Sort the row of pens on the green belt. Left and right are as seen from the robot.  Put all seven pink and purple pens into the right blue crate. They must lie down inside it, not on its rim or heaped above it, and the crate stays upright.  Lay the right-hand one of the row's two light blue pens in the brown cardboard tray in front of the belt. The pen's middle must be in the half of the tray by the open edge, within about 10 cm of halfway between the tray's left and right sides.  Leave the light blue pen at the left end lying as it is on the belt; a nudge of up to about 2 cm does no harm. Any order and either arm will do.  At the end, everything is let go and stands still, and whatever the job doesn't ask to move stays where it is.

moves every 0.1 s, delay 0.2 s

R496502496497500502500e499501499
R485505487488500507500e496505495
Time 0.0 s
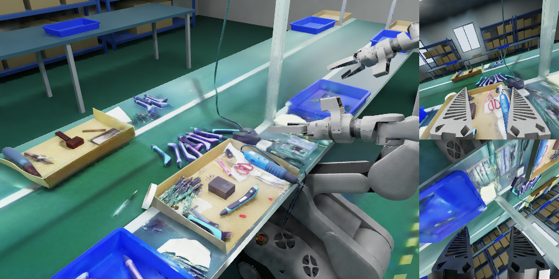C533 R642636600432560543427451453119e764632544 L561644494425532558566528570119e702615406

R471507476475501515500e491511490
R459502470463502522500e486516484
R452496472454505527500e481519480
R448490481448509529500e477521476
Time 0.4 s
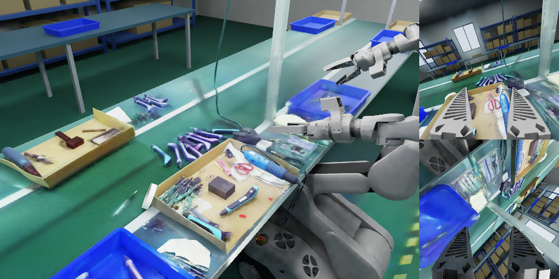C533 R633638591423558528436430468119e761635541 L561644494425532558566528570119e702615406

R448491493443513529500e473521473
R450500506440517527500e471519471
R454518514438518521500e469517470
R456539511439517514500e467515472
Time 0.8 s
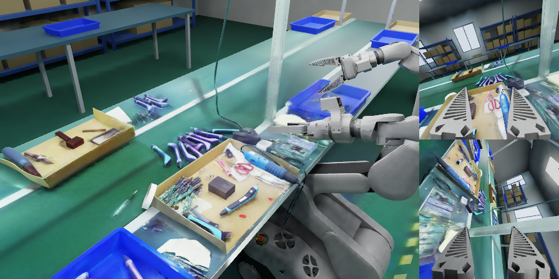C533 R612636582405532502472413540119e752643531 L561644494425532558566528570119e702615406

R456558500442516508500e468512474
R457570482447513502500e470508475
R461572466455508497500e473506479
R467562457463504495500e477504483
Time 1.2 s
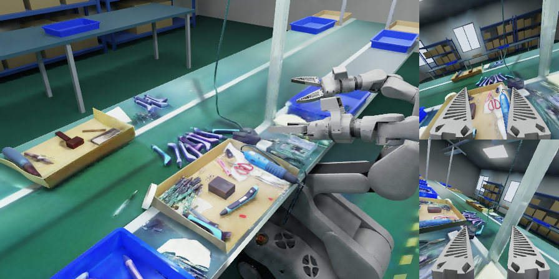C533 R593654582401516505501474596119e740648520 L561644494425532558566528570119e702615406

R476547459473502495500e483502488
R485528473485501497500e489501493
R494511490494500499500e495501497
R498502499
